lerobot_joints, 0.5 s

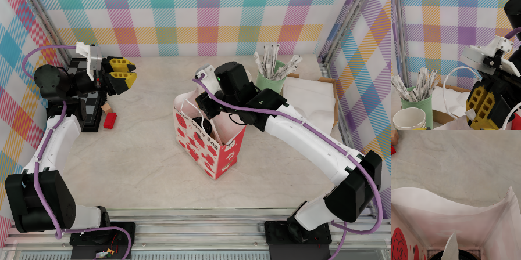R joints 42 86 83 -35 -1 -1, 327 -10 289, 57 54 -62, 69 -73 0, 5. L joints 5 79 60 47 82 -29, 322 169 410, 22 -97 6, -98 -22 2, 25. Camera -171 2 949, 51 1 -86, 0 -100 -1
{"right_j1.pos": 41.9, "right_j2.pos": 85.7, "right_j3.pos": 82.9, "right_j4.pos": -35.0, "right_j5.pos": -1.3, "right_j6.pos": -1.0, "right_grip.pos": 5, "left_j1.pos": 5.2, "left_j2.pos": 78.8, "left_j3.pos": 60.1, "left_j4.pos": 47.0, "left_j5.pos": 81.9, "left_j6.pos": -28.9, "left_grip.pos": 27}

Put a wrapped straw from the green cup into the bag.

{"right_j1.pos": 42.3, "right_j2.pos": 84.7, "right_j3.pos": 69.7, "right_j4.pos": -23.9, "right_j5.pos": -0.7, "right_j6.pos": -0.4, "right_grip.pos": 4, "left_j1.pos": 5.2, "left_j2.pos": 78.8, "left_j3.pos": 60.1, "left_j4.pos": 47.0, "left_j5.pos": 81.9, "left_j6.pos": -29.0, "left_grip.pos": 28}
